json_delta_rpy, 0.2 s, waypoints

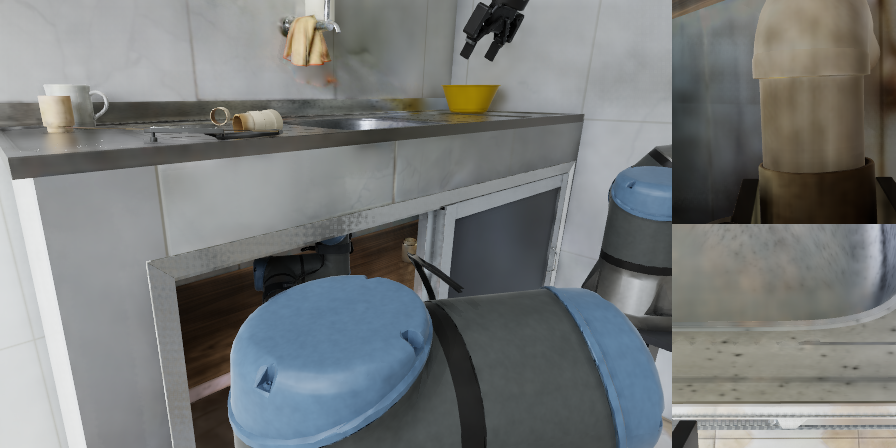R 381 -390 142, 49 0 -87, 0 -100 0, 87. L 717 -304 -260, 68 -71 -18, 73 69 1, 49. Camera -169 465 72, 73 -61 -30, -64 -77 0

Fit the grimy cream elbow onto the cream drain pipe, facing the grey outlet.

{"left": {"position": {"x": -0.7, "y": -0.1, "z": 0.4}, "rotation": {"roll": -0.7, "pitch": 0.5, "yaw": 0.0}, "grip": 0.10}}
